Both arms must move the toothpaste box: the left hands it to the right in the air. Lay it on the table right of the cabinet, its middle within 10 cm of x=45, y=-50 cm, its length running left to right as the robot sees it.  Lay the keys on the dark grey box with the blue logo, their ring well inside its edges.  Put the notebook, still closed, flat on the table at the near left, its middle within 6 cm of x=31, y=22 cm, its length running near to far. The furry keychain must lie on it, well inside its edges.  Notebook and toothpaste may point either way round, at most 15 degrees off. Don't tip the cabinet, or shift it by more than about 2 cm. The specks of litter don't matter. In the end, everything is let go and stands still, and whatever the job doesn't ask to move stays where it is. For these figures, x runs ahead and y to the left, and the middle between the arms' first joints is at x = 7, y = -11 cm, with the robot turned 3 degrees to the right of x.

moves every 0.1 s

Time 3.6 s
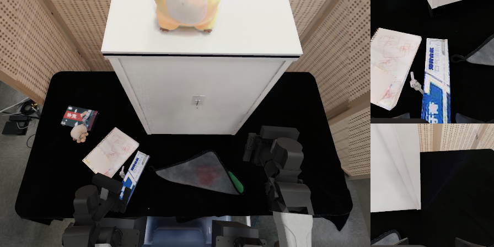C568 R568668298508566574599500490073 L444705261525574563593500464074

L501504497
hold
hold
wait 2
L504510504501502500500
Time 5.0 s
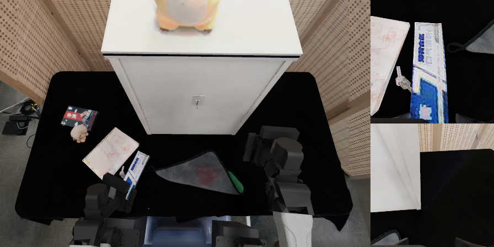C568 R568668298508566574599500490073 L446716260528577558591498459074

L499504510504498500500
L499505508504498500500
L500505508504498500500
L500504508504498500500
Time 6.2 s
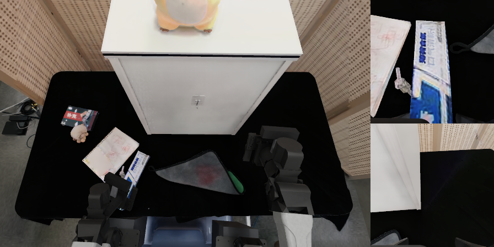C568 R568668298508566574599500490073 L446720262527575560592499460074

L500498502
hold
hold
hold
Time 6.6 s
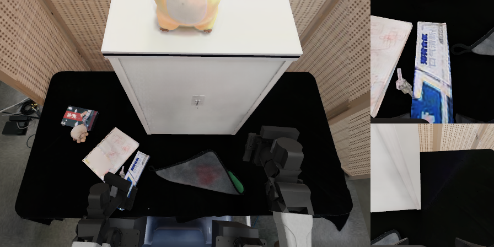C568 R568668298508566574599500490073 L446720263527575561592499461074

L500500500500500500460
L500500500500500500460
L500500500500500500460
L501500499500501500460
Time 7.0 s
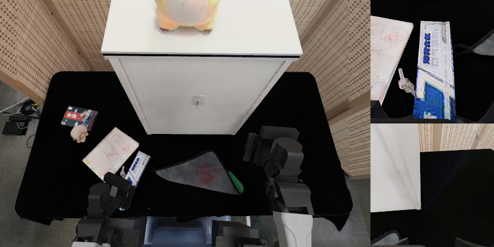C568 R568668298508566574599500490073 L446720263526575561592499461052

L501500499500501500460
L501501499500501500460
R489504496496503501500 L501486499
R477507491493505501500 L501471499
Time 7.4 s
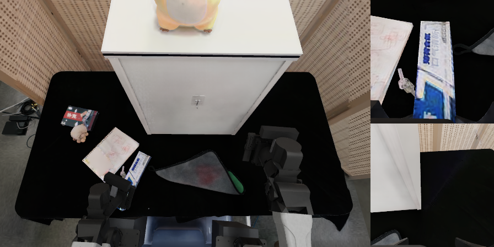C568 R566668298508567574599500490073 L446719262526576560592499461052

R476508490492506501500 L501467499
R474513486489509502500 L509460502
R475518483486513502500 L517460501
R473520480484514502500 L522460499
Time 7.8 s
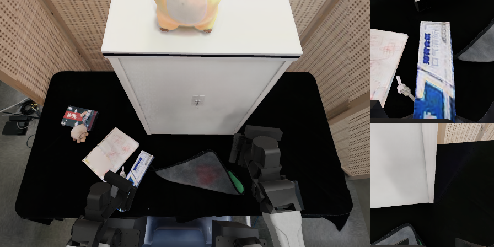C568 R554669296508572569599501487073 L451708262529575559590499456052

R470520479484514503500 L527470501501496499490
R474519478484515502500 L531482502501493499490
R475518478485516502500 L536493501501492500490
R482515481487514501500 L526493506502490499490
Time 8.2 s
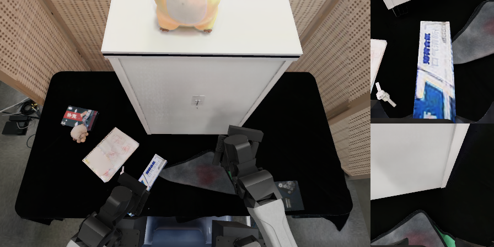C568 R543673291511580559598503479073 L463706257531579553587499450052

R482515481488514501500 L528487513507488497490
R480514481487514502500 L534482518510488495490
R474515481487513502500 L545479518512492494490
R478513484489511502500 L540479518511493493490
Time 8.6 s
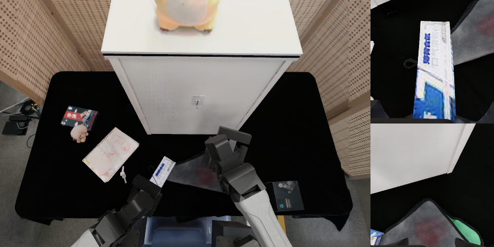C568 R535676287512586550596503471073 L470707256527580554588502452052

R480514483489512502500 L540480518512492492490
R479513482489512502500 L543480516514493492490
R474514482488512503500 L550481515514495492490
R478512484490510502500 L543481514513496491490
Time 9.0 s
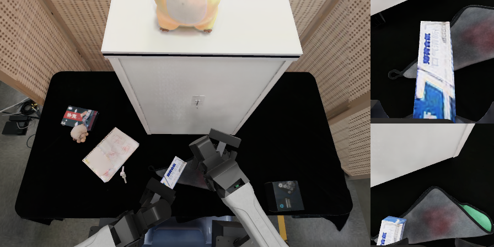C568 R527679283513590542593504463073 L482707256528577558587505452052

R482512486490510502500 L543480516513495490490
R485510487491509502500 L544479515513495490490
R484509488492508502500 L546481513512496491490
R485509488492506502500 L544481512511497491490
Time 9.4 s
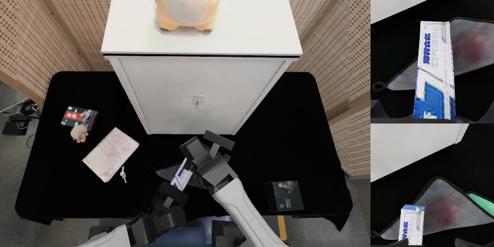C568 R520682280513593534589504455073 L494707256530571563587507451052

R490507490493505501500 L532481513510496491490
R495505492495504500500 L528481513509496491490
R498504494496502500500 L525482512509496492490
R499504495497501499500 L525483510508497493490
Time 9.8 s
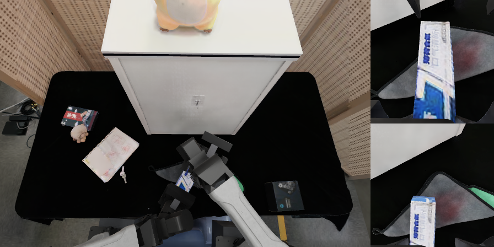C568 R518683279512594532588504453073 L499707257531568567587507452052

R500504496497501499500 L523484510507498493490
R500504496497501499500 L521484510507497493490
R500503496497501499500 L520484510506497493490
R500503497 L521484509506498494490
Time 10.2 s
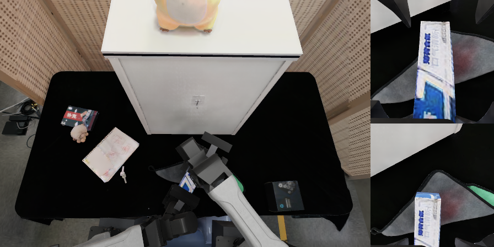C568 R518683278513595530587503452073 L503706257532566568587507451052

L521484508506498494490
L518484509506498494490
L514485509505497494490
L511485509505497494490
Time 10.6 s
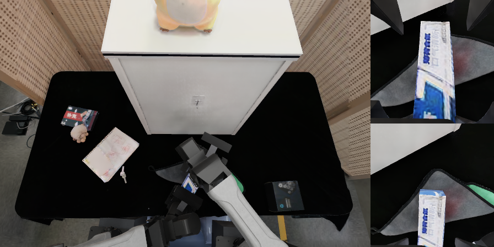C568 R518684278513595529587502451073 L506706257534564569587507451052

L510486509505497495490
L510486509504497495490
L510486508504497495490
L509488507504498495490
